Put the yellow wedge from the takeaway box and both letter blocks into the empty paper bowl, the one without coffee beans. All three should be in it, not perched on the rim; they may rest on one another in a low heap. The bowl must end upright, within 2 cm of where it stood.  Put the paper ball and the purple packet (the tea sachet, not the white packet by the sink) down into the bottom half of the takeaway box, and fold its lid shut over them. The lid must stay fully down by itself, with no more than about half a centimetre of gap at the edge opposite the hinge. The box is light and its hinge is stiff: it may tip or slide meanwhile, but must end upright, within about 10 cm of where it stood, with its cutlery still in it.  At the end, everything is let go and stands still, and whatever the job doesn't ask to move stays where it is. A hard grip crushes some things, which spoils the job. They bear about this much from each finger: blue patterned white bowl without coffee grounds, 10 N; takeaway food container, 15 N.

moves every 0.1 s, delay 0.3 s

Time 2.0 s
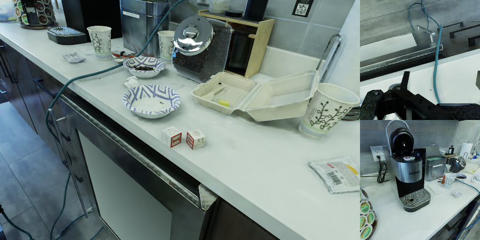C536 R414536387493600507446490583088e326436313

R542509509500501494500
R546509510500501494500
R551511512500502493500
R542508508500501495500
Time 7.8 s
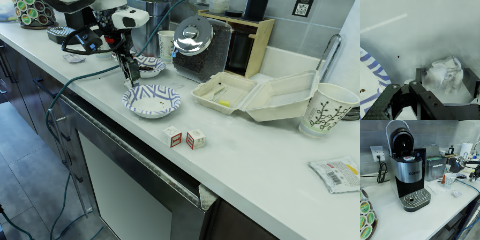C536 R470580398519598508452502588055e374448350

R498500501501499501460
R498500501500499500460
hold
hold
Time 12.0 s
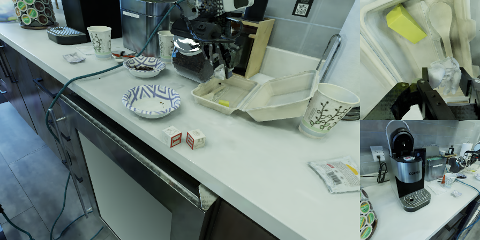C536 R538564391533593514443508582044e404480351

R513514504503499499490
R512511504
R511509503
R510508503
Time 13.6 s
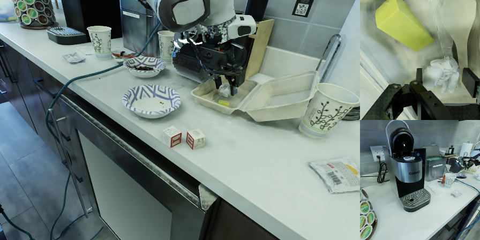C536 R544578393533593515441508581061e409493352

hold
hold
R498500501
R498500501
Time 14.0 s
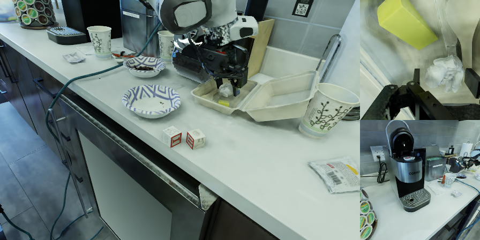C536 R545578393534593517442507581064e410495351

R498500500
R498500500
hold
hold
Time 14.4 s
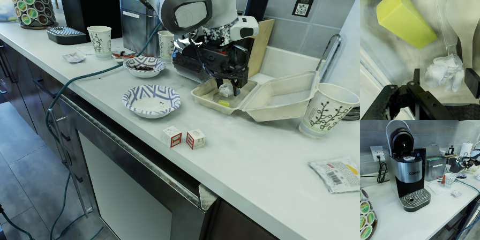C536 R545578393534592517442507581064e410495351

hold
R496490497499497501500
R494480494497493501500
R490475488495487502500
R487472482492483503500
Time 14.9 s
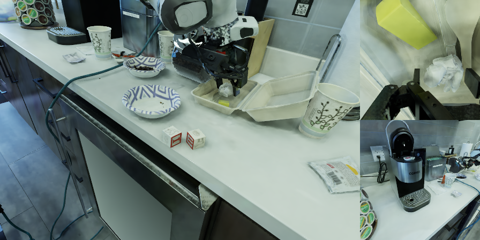C536 R545578393533593517441506581064e410495351

R484474476491481504500
R482477473490479504500
R481480471489478504500
R480483470488478504500
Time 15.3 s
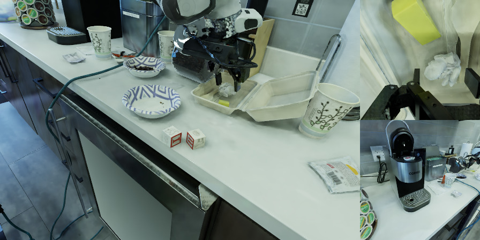C536 R543573391529594517431509572064e410493350

R483488478491485503500
R483489480492486502500
R483491481492487502500
R482491480492487503500
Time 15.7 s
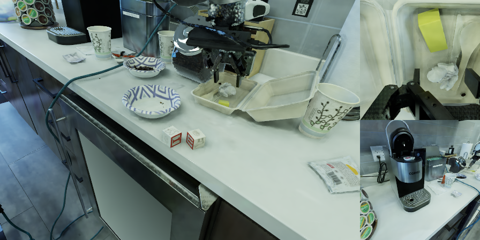C536 R540567384522596514417511555064e409489347

R484492483493490502500
R486492484494492502500
R486493485494493502500
R486494485494493502500
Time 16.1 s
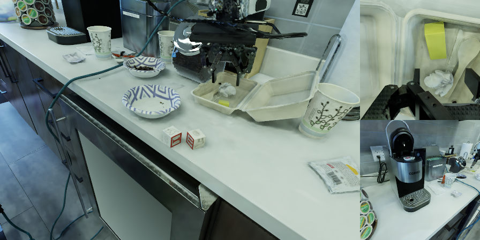C536 R538565380519598512411512543064e409487346

R486494485494492501500
R486493485495492501500
R486493485495493502500
R487493487495495502500
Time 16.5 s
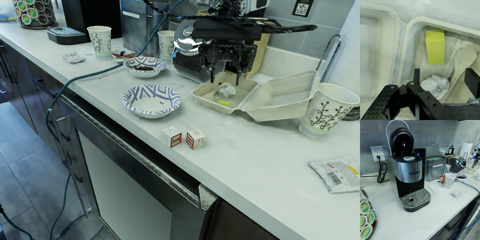C536 R536564378517598509407512536064e409485345

R489494489496497501500
R491496492497498500500
R491497493
R491497493
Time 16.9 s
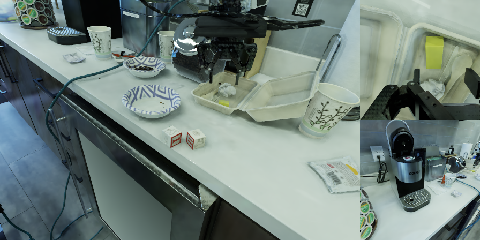C536 R535563376515599508405512529064e408484344

R492497493
R492498494
R493502495
R494507497
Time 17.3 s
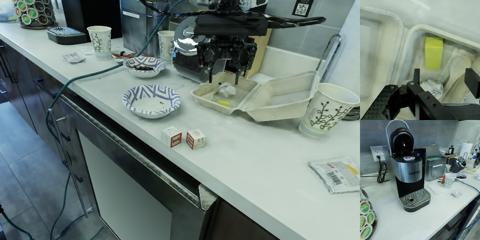C536 R534562375515599507405512528064e408483344

R496510498
R498510499
R501506500
R502502500
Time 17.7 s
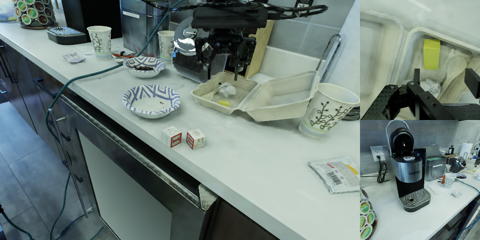C536 R533560374515599506405513527064e406480344

R503499501
R503498501
R503498501
R503498501
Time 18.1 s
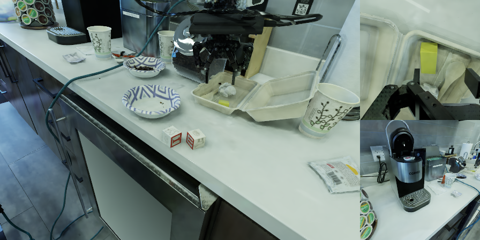C536 R532563374514599506405512527064e406479344

R503498501
R503499501
R502500500
hold
hold
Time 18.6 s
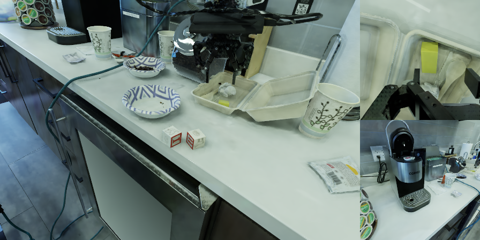C536 R532562374515599506405513528064e406479344

R501502500
R501502500
R501502500
R500502500
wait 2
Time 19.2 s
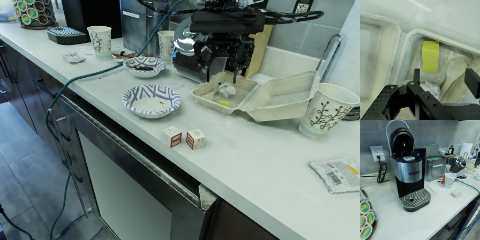C536 R532562374515599506405513528064e406479344

hold
hold
hold
hold
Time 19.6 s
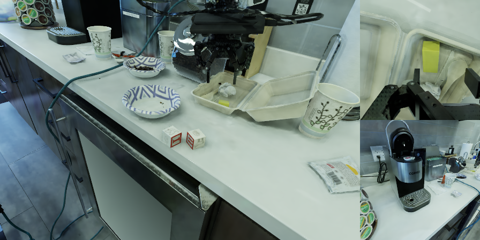C536 R533562374515599506405513528064e406480344

hold
hold
R504513500500501500482
R507523500500501500482
R509530500499501500484
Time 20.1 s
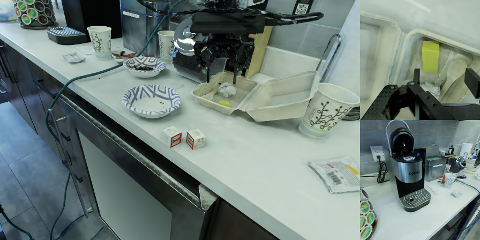C536 R532562374515599506405513528064e407480344

R510528500500501499493
R511524500
R512518501
R511514501
